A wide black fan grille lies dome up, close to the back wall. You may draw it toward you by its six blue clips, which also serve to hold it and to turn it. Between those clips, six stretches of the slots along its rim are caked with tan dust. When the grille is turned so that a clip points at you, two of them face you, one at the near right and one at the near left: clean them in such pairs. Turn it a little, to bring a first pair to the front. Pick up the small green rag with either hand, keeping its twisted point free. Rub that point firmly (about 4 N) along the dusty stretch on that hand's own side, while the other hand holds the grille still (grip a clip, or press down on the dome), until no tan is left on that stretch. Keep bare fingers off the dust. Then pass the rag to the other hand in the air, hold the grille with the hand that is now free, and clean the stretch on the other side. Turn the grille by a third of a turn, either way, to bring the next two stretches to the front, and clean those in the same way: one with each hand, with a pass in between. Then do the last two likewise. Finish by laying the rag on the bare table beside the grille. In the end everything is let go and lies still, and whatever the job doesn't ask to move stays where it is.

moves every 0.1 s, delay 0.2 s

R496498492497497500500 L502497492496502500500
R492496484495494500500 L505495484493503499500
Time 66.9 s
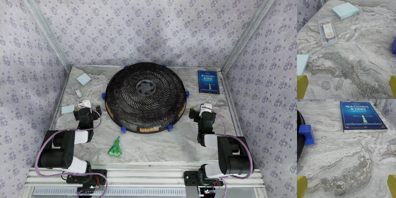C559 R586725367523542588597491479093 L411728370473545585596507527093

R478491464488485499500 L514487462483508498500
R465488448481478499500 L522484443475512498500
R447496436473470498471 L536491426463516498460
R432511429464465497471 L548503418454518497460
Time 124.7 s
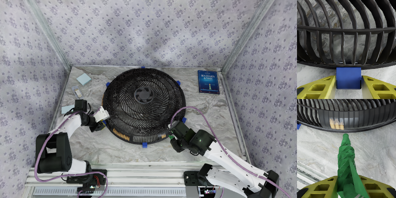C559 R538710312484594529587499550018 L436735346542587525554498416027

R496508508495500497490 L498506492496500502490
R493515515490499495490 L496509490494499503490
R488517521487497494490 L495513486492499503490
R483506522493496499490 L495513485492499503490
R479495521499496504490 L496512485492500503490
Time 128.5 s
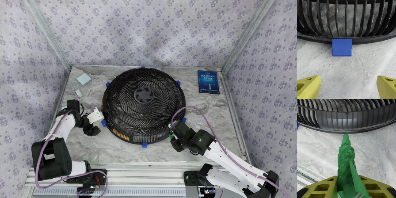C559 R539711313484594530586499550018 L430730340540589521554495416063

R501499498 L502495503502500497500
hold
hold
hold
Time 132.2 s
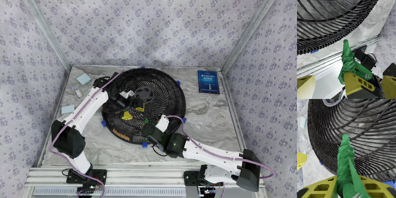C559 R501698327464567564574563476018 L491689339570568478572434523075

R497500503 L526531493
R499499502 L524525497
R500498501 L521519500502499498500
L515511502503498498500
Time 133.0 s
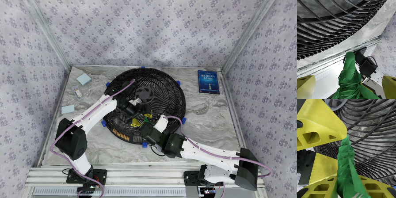C559 R499698329465565568572565475018 L501700336571566475571435529075

L503503499
L502503499
L501501499
hold
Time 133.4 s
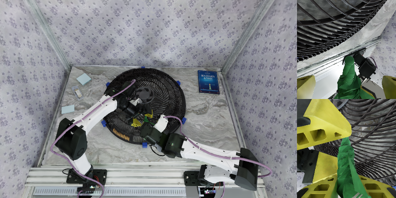C559 R499698329465565568572565475018 L501700336571566476570435528075

hold
hold
hold
hold
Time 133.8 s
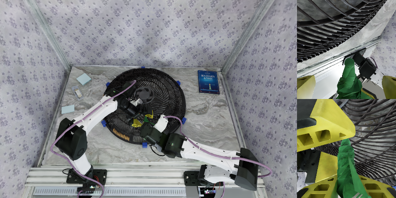C559 R499698329465565568572565475018 L502701336571566476570434528075

hold
hold
hold
hold
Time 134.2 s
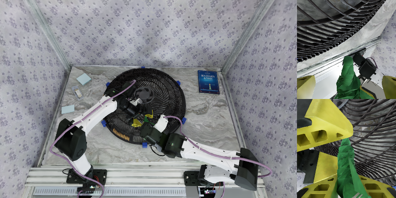C559 R499698329465565568572565475018 L502700336571566477570434527075

hold
L500500500499501500460
L500500500499501500460
L500500500499500500460
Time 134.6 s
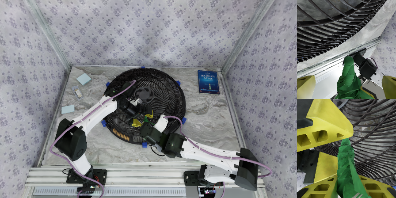C559 R499698329465565568572565475018 L501700336571567477570435527065

L500500500499500500464
L500500500499500500474
L500500500499500500480
L500500500499500500480
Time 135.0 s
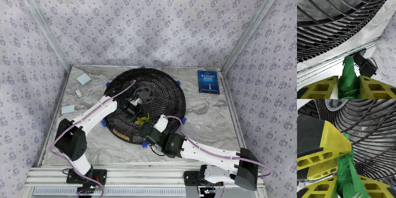C559 R499698329465565568572565475018 L501700336571567477570435527020

L500500500499500500480
hold
hold
R500500500500500500525
R500500500500500500525
R500500500500499500520
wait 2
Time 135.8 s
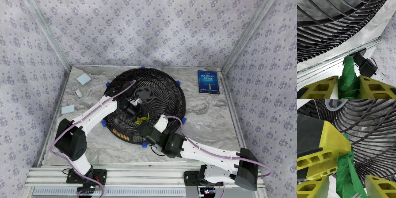C559 R499698329465565568572564475042 L501700336571567477570435527020

hold
R505494499
R510488498
R525471496
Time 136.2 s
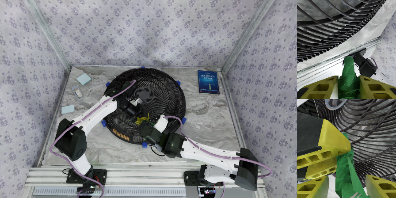C559 R499698329465565567572564475042 L502700336571567477570434527020

R537456493
R545454492501498499500
R548463491501496496500
R551496488502487488522 L496501493503503502490
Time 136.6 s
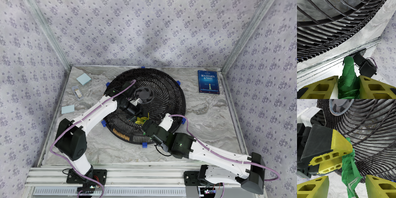C559 R506688327463563568570567476042 L502700336571567477571435528020

R552522486502478481522 L492501486505506504490
R557545488504467476512 L474506469513513510490
R559558489505459472500 L458509453520520516490
R556561496507452471500 L436514446527526522490
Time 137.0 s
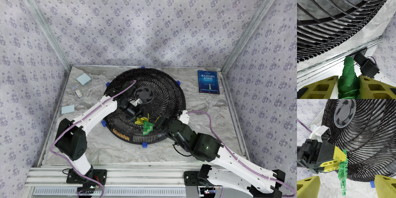C559 R523681325459562567575565485063 L501701335569568475572435525020

R548558500507446472500 L422518449531530525490
R538556507507440473500 L410529465532531528490
R534557513508436475500 L403537477532533531490
R533561525508434475500 L401542496532533531490
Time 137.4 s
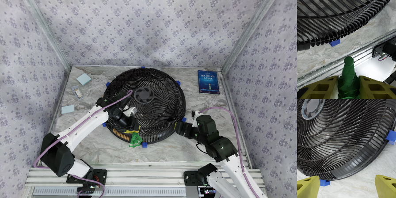C559 R547696329461571559590542510064 L485703320553582479583445492020

R535563533509434476500 L400544509533534531490
R530558541511435477500 L416542517529530528490
R525549550514437479500 L433539522525528524490
R513535546516448484500 L459535522520521517490
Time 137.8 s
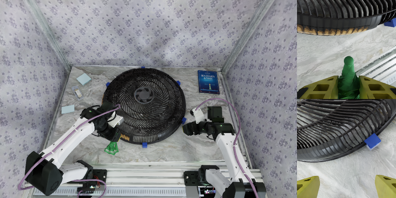C559 R560717338457584533581520555064 L454717316523597494586477454020

R503527537515460490500 L475534519515514512490
R492523522511476494500 L486526514512509508490
R486526516507486497500 L490519513510505506490
R484525510504492499500 L492512511508502505490
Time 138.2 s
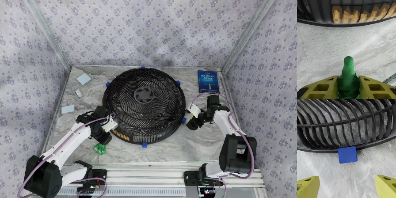C559 R564726350457587524555505583064 L446726318513599501579490439020

R486524506501495500500 L492508508507501504490
R492521499 L492507505505500505490
R495519494497499500500 L491507503504500505490
R497516491496500501500 L491507502504500505490
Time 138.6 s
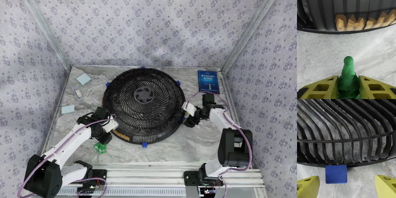C559 R560730356457586527547497588064 L446728321513599505577493436020

R497516490495500501500 L491507502503500505490
R497515489495499501500 L492505502503500504490
R496515489495500501500 L495501503503500502490
R497513490495500501500 L497500502
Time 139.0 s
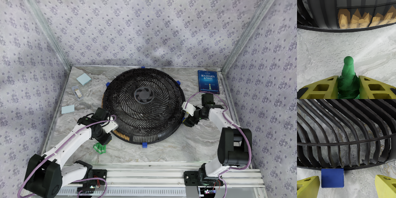C559 R560730356457586527547495588064 L445730320511599506577496436020

R497508494497500501500
R499503498
hold
hold
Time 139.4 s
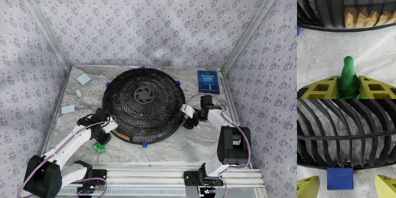C559 R560734354457587524547499589064 L444730321509599509577498436020

hold
hold
R499499500499500501460
R499499500500500500460
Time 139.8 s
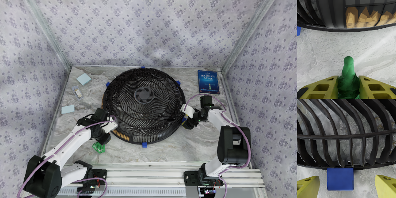C559 R560734354457587524547499588064 L443730321509599509577499436020

R499499500500500500460
R500499502500500500473
R500499502500500500474
R500499502500500500474
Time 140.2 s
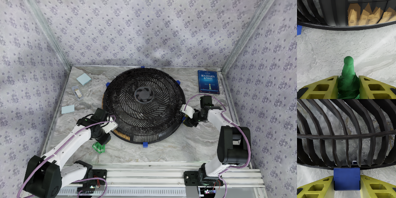C559 R560734353456587523547500588027 L443730321509599509577499436020

hold
R502503498499500499490 L503500503
R503507495497500498490 L506501506
R505510491495501497490 L512501511500499500490
R506514488493501496490 L516502518500498500490
R505514487493500496490 L519498522503498499490
R505513487493500496490 L519492526507497497490
R504513487493499496490 L517489527509498495490
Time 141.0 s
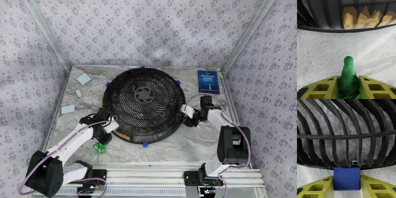C559 R560734353456587523547500588027 L446732322508600505576497436020

R503513486493498497490 L517489528510498494490
R503513485493498497490 L518490522508498494490
R503513485493498497490 L520491516506498494490
R503513485493498497490 L525492507504495494490
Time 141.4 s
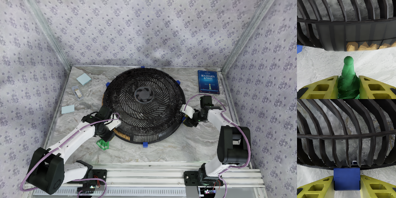C559 R560734353456587523547500588027 L448731326511599512577499436020

R503513485493498497490 L531492502503493494490
R503513485493498497490 L536491499503491493490
R503513485493498497490 L540491498504489492490
R503513485493498497490 L541490499505487492490
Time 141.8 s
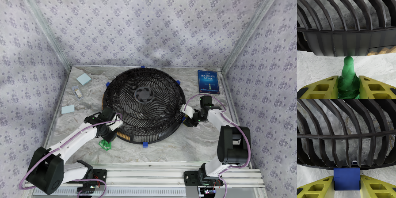C559 R560734353456587523547500588027 L453731324510599512580499439020

R503513485493498497490 L542490501505485491490
R503513485493498497490 L539490503506484492490
R503513485493498497490 L538490505506482492490
R503513485493498497490 L539490505505482493490
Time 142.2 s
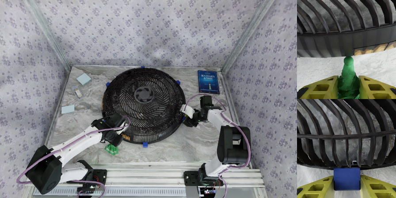C559 R560734353456587523547500589027 L461731319511599512584497445020

R503513485493498497490 L538491506505482495490
R503513485493498497490 L537492506504482496490
R503513485493498497490 L537493506504482496490
R503513485493498497490 L537493506504483495490
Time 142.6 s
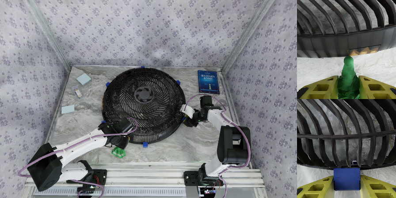C559 R560734353456587523547500589027 L469730316512598514590495456020

R503513485493498497490 L534494506504484496490
R503513485493498497490 L529494508505486496490
R503513485493498497490 L524494510505489496490
R504513486493499497490 L513496506504492499490
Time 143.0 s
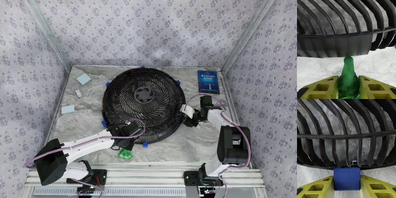C559 R560734353456587523547500589027 L477730314511598514594495468020

R505512488493500496490 L506498501502495501490
R505512488493501496490 L496499493500497504490
R506512489494501496490 L486500485498498507490
R503503495497501498490 L475492487501502506490
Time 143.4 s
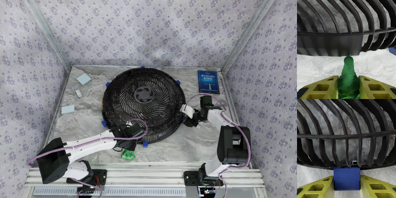C559 R560734353456587523547500589027 L479730313510598515596494473020

R501494501500500500490 L465483490504506504490
R500492502501500500538 L453471496509511501490
R500490503501500500538 L447464501513515500490
R501489502501500500531 L448469502513515502490
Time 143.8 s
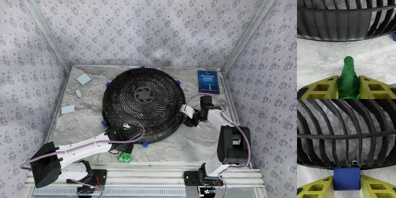C559 R560734353456587523547500589030 L474727309512598517595493470020

R503488501 L455476500511516505490
R511480496 L469490497505513508490
R519472492 L481499497502509508490
R521469492 L490503497500506507490
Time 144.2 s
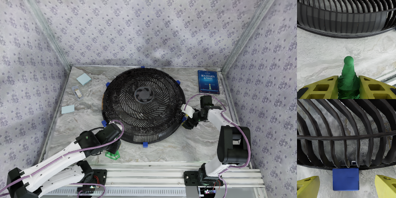C559 R560734353456587522547501588064 L459714311521593530591493458020

R519468492503498500500 L493503498499503506490
R509475493503497501500 L495502499499502504490
R503481493502497501500 L496502499500501504490
R501484495503497501500 L496502500500501503490
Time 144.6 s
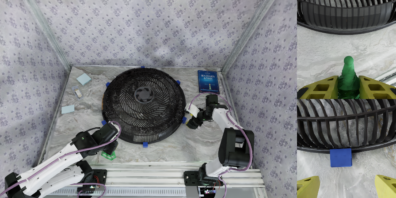C559 R565729352458588523549501587064 L457715310519594529589496454020

R502484497503497501500 L497501500
R502484499504498501500 L497501500
R502484499504498501500
R501486500504498501500
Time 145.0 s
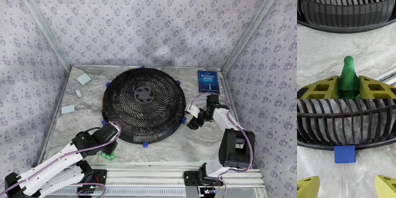C559 R565728351457588521547502588064 L456715310518594528588498453020

R500491500
R500497500
hold
hold
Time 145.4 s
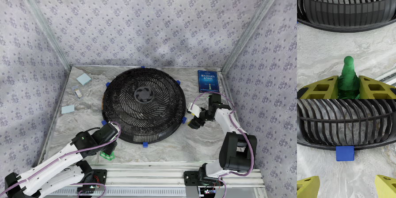C559 R566725351456586524546499589064 L456715310517594529588499453020

hold
hold
R498501493500504499500 L494502501500501500490
R495501485500507499500 L488504502500503500490
R483502464499515500500 L475510508501509499490
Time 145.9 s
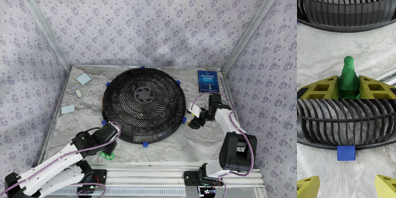C559 R566725350456586524546499589064 L456715310517594529588499453020

R473505446498523500500 L467514512501516497490
R459507436498530499500 L473515517501521496490
R453507438498537499500 L487514522503526494490
R448507449499543499500 L505516519504526493490
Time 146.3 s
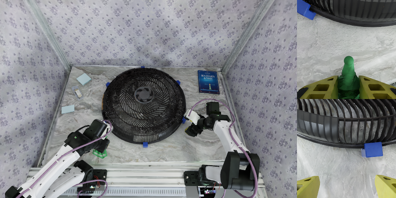C559 R559723337457586528554499584064 L443719314512595529589502455020

R447509458498550499500 L512520515505521493490
R441510470499556499500 L516517511505515493490
R431509474502561499500 L515512510506510492490
R419505484505564499500 L514504511506506492490
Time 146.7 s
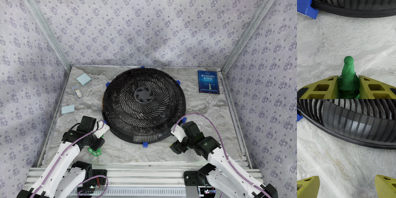C559 R536723313465588532570502571064 L438727316517596523580501440020

R404495494511565502500 L513500510505504493490
R407493504514561504500 L512497509504503493490
R420496509515555505500 L511497507504503493490
R455507518514542504500 L511496506504503493490
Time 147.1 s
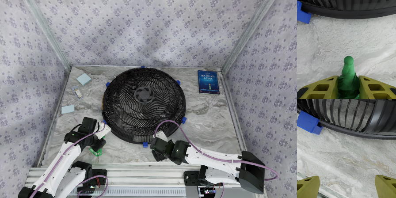C559 R516726307484593535589498545064 L439729317518595525578501438020

R491516526512529502500 L511497505503502494490
R512521529510518498500 L509498504502502495490
R511524529509511497500 L506499503501501496490
R509522523509507497500 L503500502
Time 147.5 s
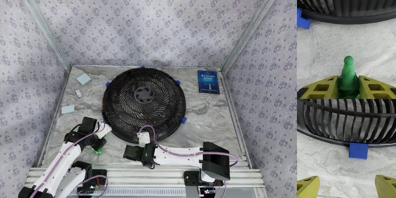C559 R498727309494590543599502511064 L441728319522594527577500436020

R507519516508505497500 L502500500
R506514512508503497500
R507512511508503496500
R508512511508503495500
